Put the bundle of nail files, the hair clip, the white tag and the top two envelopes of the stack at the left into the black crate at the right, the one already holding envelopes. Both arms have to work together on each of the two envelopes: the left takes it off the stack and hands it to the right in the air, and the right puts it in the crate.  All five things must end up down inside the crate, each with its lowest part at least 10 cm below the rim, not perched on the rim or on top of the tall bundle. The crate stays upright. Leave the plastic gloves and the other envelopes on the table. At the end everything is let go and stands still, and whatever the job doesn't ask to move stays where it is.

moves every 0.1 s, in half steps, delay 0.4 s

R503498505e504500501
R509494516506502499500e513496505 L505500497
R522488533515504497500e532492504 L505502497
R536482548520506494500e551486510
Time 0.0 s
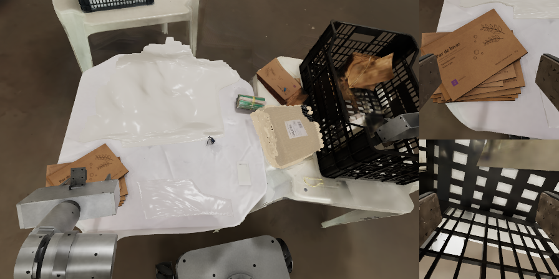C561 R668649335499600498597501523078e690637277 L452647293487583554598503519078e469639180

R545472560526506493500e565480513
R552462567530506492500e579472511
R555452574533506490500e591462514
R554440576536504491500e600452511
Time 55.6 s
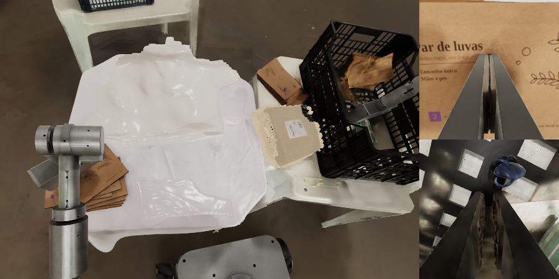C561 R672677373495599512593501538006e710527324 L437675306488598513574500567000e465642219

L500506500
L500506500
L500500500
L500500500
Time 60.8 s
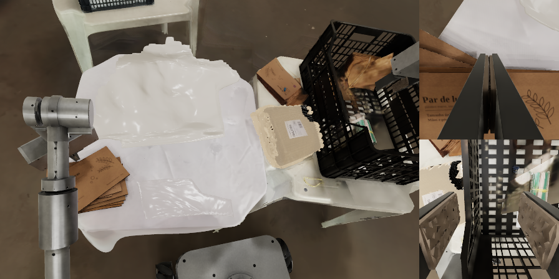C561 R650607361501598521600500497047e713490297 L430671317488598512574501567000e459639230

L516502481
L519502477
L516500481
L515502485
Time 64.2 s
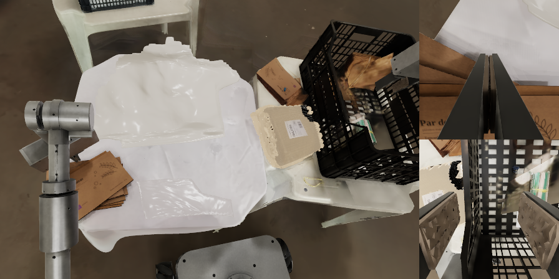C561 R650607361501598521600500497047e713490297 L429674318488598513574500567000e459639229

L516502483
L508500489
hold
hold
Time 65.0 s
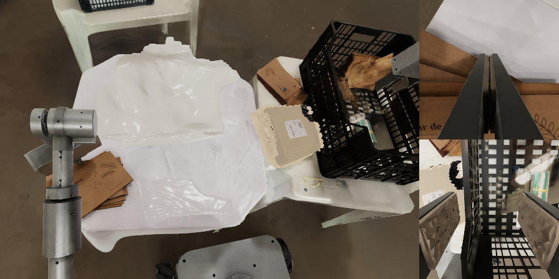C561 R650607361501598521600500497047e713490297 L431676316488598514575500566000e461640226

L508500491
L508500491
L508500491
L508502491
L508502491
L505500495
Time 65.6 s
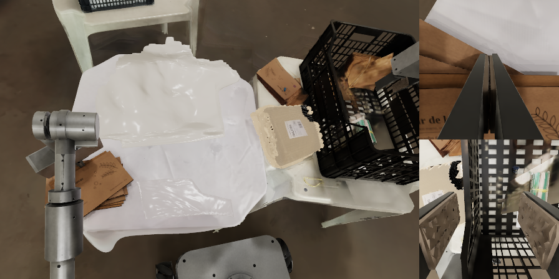C561 R650607361501598521600500497047e713490297 L433677314488598514575500566000e462641225

hold
hold
hold
L503500496
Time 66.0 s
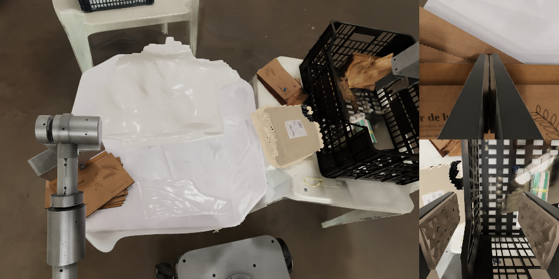C561 R650607361501598521600500497047e713490297 L434677313488598514575500566000e463641223

L505500493
L508500491
L508500491
L508500491
L508500491
L505484493
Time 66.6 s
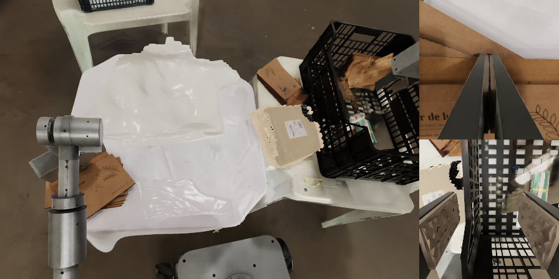C561 R650607361501598521600500497047e713490297 L435677312488598514575500566000e463641223

L503468496
L515460487
L526456472
L526466470
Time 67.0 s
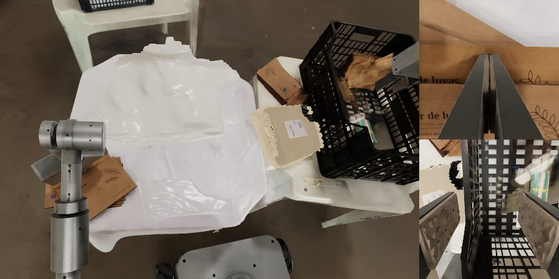C561 R650607361501598521600500497047e713490297 L437676310488598513575500566000e464642221

L525476474
L518484481
L513488486
L505494493
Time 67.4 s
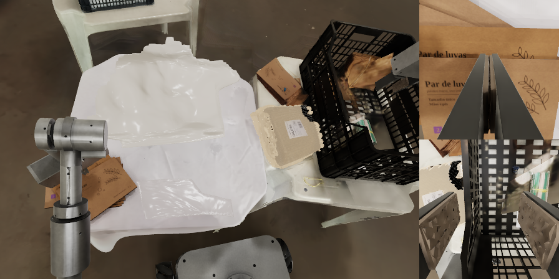C561 R650607361501598521600500497047e713490297 L440668307488598513575500566000e465642222

hold
hold
hold
L502500492499506506514
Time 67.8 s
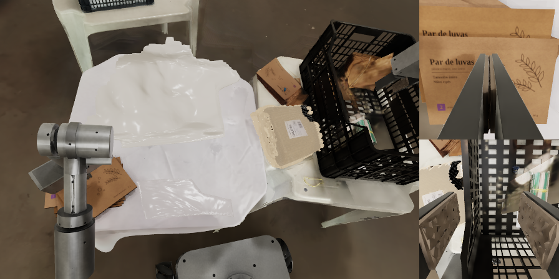C561 R650607361501598521600500497047e713490297 L444664302488598514575500566000e467643220

L501500486500512512506
L501500474500520520500
L501500462499528526500
L501500451498534532510
L502498447497538538510
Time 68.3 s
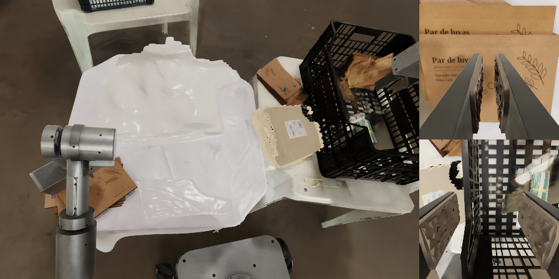C561 R650607361501598521600500497047e713490297 L444664301485598514577503564007e467643218

L502500445496540540508
L501502445499540538506
L500504447501540537506
L501504453503542537500
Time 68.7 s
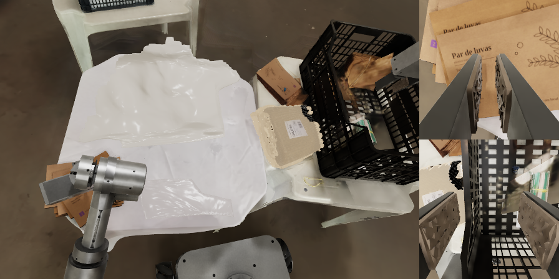C561 R650607361501598521600500497047e713490297 L445663293468593519587521545011e464642203

L500504457503544537500
L502506460505544536500
L501508464508544534500
L501508465508546534500
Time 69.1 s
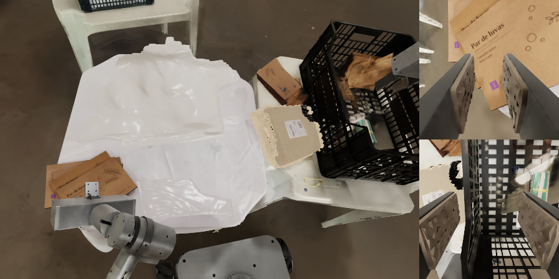C561 R650607361501598521600500497047e713490297 L445663284452582531587544522021e456636182

L500508469508546534505
L501508472508546532505
L501508474510546533500
L502510478510546533500
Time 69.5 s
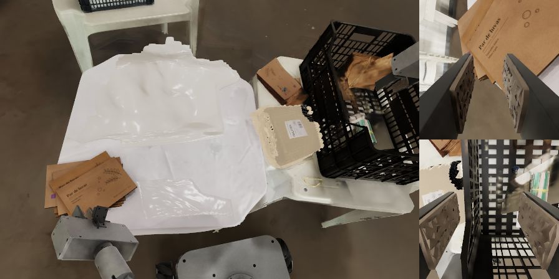C561 R650607361501598521600500497047e713490297 L446663277446563556573568495022e440615158

L502510480510546531500
L501508482513546529500
L503508484513544529500
L503508486511540527500
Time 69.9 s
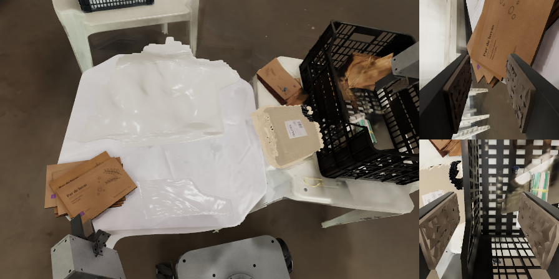C561 R650607361501598521600500497047e713490297 L447664272456545578550584480027e425594151

L502510488511536525500
L502512488514534523500
L503514493515528519500
L503518496515524517500
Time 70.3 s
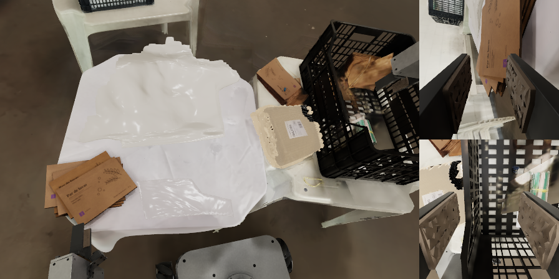C561 R650607361501598521600500497047e713490297 L448666268477529593523594476027e414582157

L501526504517512509500
L500532512520502502500
L502518519512500500500
L504504523
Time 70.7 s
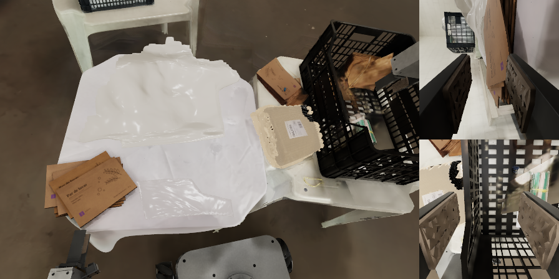C561 R650607361501598521600500497047e713490297 L448669265494519598504598481027e409580163

L502500513
hold
hold
hold
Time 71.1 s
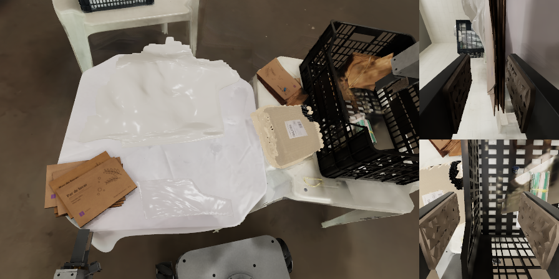C561 R650607361501598521600500497047e713490297 L448674267498507600499600493027e411590166

L500502512
L499504526
L496500532
L495498534
L497500528
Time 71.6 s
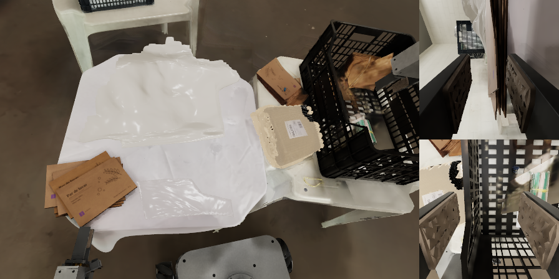C561 R650607361501598521600500497047e713490297 L448674269499507600499600493027e411591167

L498500522
L500498512500502500484
L499496504500502500484
L498492500500500500484
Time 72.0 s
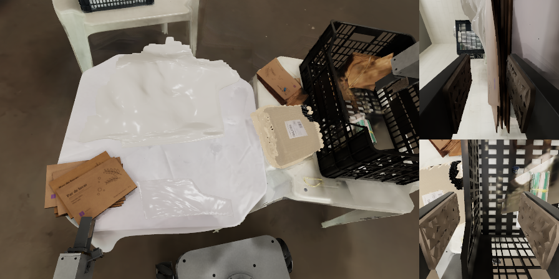C561 R650607361501598521600500497047e713490297 L448675275499507600499600493027e411592170

L500492500500500500487
L500492500
L500490500
L500494498
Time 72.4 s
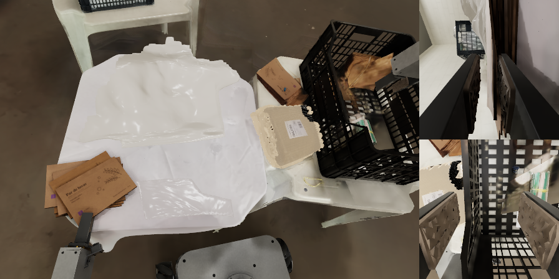C561 R650607361501598521600500497047e713490297 L447674278499507600499600493006e410592171

hold
hold
hold
R482498497499502504500 L504482509501502496500
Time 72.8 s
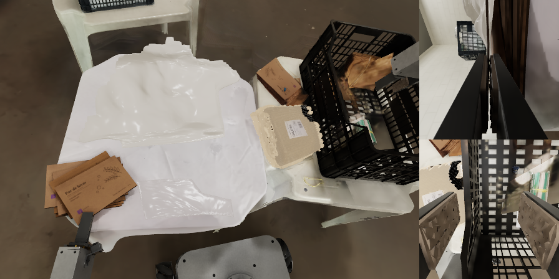C561 R650607361501598521600500497047e713490297 L448672278499507600499600493000e409591171

R465494493499502506500 L511464518502506492500
R437488490498500510500 L523444537505514487500
R415484487499502514500 L533426551506522481500
R396482482499502518500 L542414569509530473500
R384480479498502520500 L551408581512536470500
R379478481498504520500 L556408588512538468500
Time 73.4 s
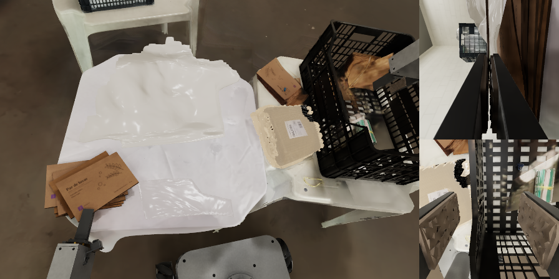C561 R645606360498598520600503496047e711489298 L449667281503506600504600494000e407587173

R378478480498502520500 L558410591513540466500
R376478478498502520500 L559412593513542466500
R378478478496504520500 L561414595515542464500
R378480480496502520500 L558418589515540466500
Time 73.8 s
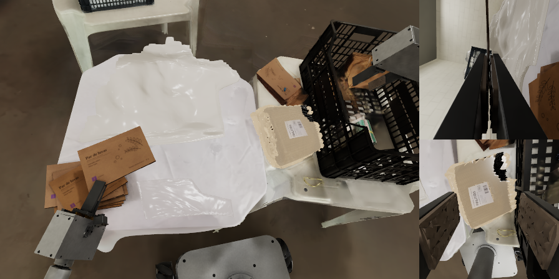C561 R621602356485597519598517494047e704489301 L459648296526496596525597497000e399579186

R378480480498502520500 L555422584512538468500
R376478478498502520500 L547432572512532472500
R376478478498502520500 L543440563511528476500
R378480478498504520500 L535454550508522479500
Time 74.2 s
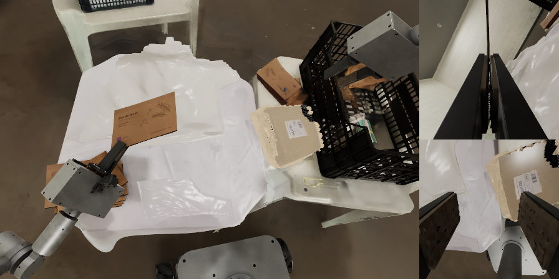C561 R594597352470594518594532491047e693489305 L472630315551477583550586493000e397580205

R378480478498504520500 L529462540507518483500
R378480478498502520500 L521474529504512489500
R380480479498502520500 L515480519503508493500
R390480481499502518500 L507490507501504496500
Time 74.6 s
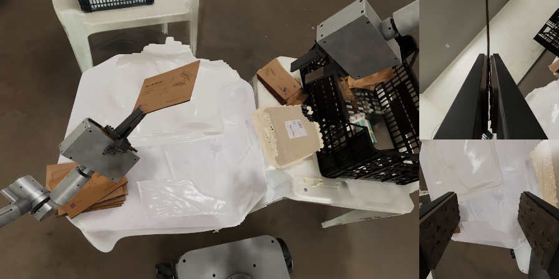C561 R568592348457588518588546488047e680490307 L481617330562460568565575486000e400585221

R400482480497502516500
R414486483497502514500
R425490485500502512500
R443492489500500508500
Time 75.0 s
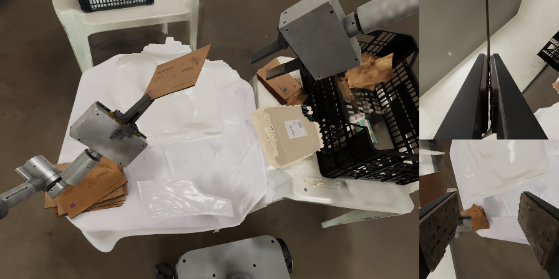C561 R544588344445582518580558485047e667492309 L485612335563453561569570482000e402588229

R455494489499500506500
R465494493499500506500
R471494494499500506500
R484498497
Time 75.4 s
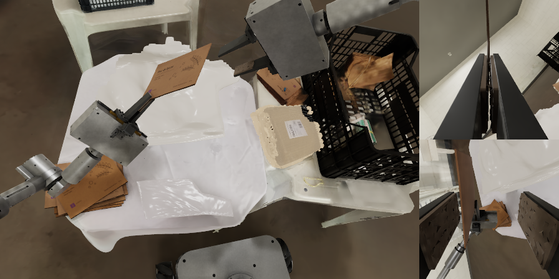C561 R525585341437575518573566483047e656494308 L485611335564453561569570482000e403589229

hold
hold
hold
R487514504500500500494
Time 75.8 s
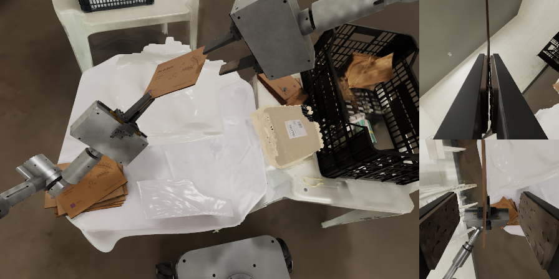C561 R517583340433572518570569482047e651496308 L485611335564453561569570482000e403589229

R476526506500500500494
R470534506500500498487
R468536508500500500488
R476528506500500500491
R485520503500500500494
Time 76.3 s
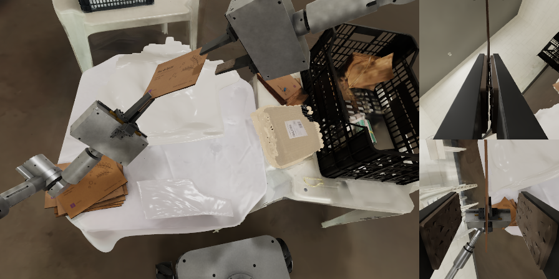C561 R514585340433572518570569482043e649498309 L485612335564453561569570482000e403589229

R492510500500500500472
R498502500500500500473
R500500500500500500492
hold
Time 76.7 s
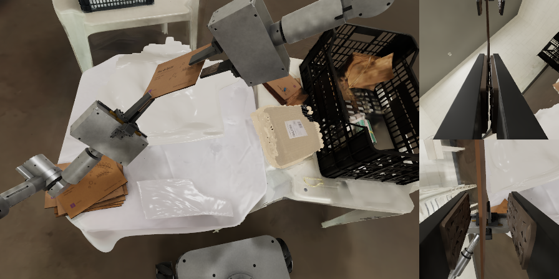C561 R509591341433572518570569481028e643503310 L485612335564453561569570482000e403589229

hold
hold
hold
hold
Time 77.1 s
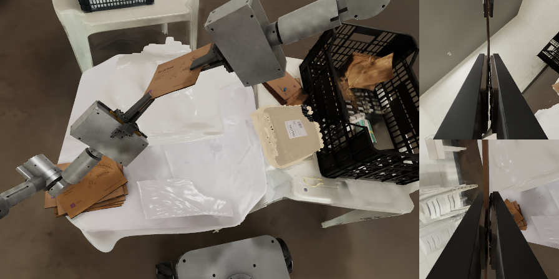C561 R508591341433572518569570481001e642504310 L485612335564453561569570481000e403589229

hold
hold
L500500500500500500528
L500500500500500500528
L500500500500502500512
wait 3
R515488497 L488510489
R529474496500500498500 L474518477
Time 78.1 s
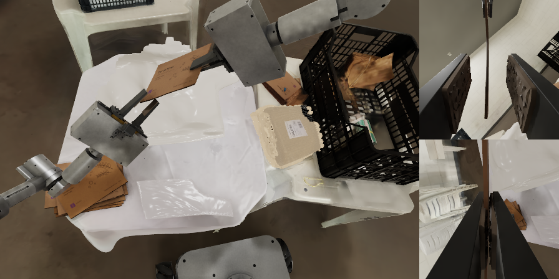C561 R508591341433572518569570482001e642503310 L485612335564453561569570482028e403589229

R557466499500498492500 L461528468488490498500
R582466500498498487500 L454534463478478496500
R605468506498498481500 L459532470466468495494
R622472512497498475500 L467526481458462494494
R627478517495498473500 L471522484456462494495
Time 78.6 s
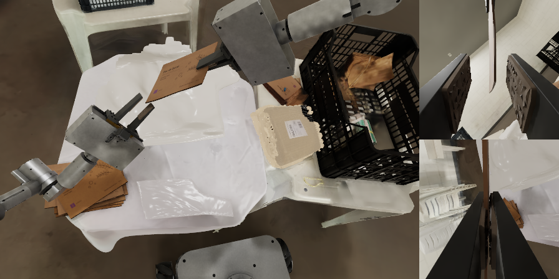C561 R511589341433572518570569482001e644501309 L483613333564453561569570482028e402588228

R627482517496498471500 L474522487455462491500
R629486519496498471500 L476520489457460492495
R629488519496496471500 L478518490456460494500
R629490517496498471500 L478518488455460491495
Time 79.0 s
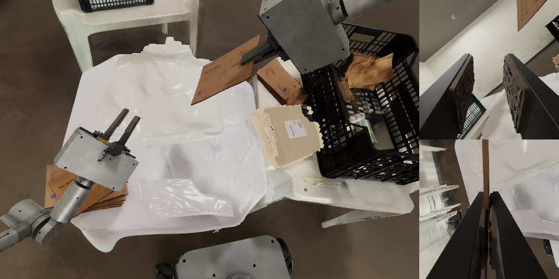C561 R537583342447583515582555482001e660493308 L474620327543471585576562483021e398583210

R627492517496498471500 L480516488457460490500
R627494519496498471500 L480518488458460488500
R629496517496498469500 L480518490458460486500
R629494517496496469500 L482520490458462486495
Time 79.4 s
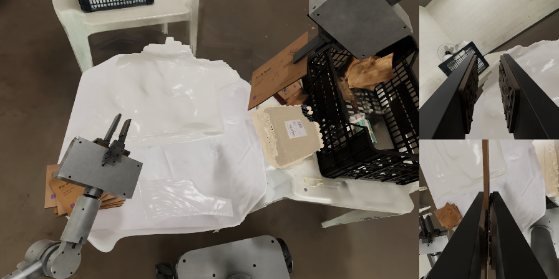C561 R565580346468594510593534483001e672489306 L469623325513500599583554489015e398582197

R629496517496496471500 L482518488460462484495
R629498517496498471500 L480520488461460482500
R629496517496498471500 L480522488461462482500
R629498517496498469500 L476526487463462479500
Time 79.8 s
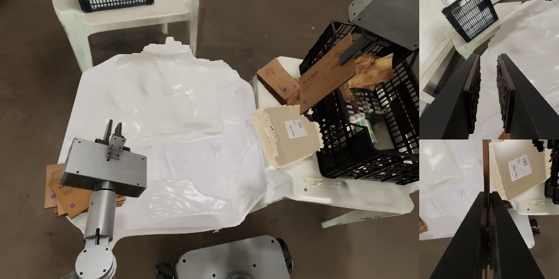C561 R590580348488599507598513484000e679486304 L464627323487529595588547498012e402593196

R629498517496498469500 L472530486464460477500
R629500517496496471500 L467536481467462473494
R629504517496496471500 L463540479471462470494
R627512517496498469500 L454550475474460464500
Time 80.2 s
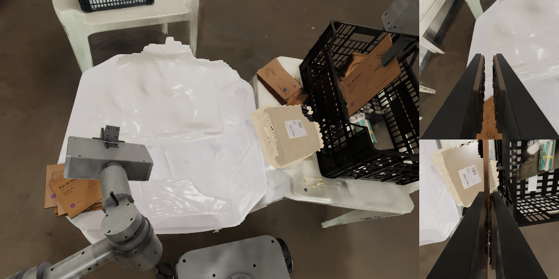C561 R622579353514599503598487488001e685485302 L457633319465562570592536515005e413610214

R627518517496498469500 L452556472477460461500
R623532516494498468500 L448562472479462461500
R619546515496498469500 L448564474481462464500
R604570512495496473500 L452570483483468470500
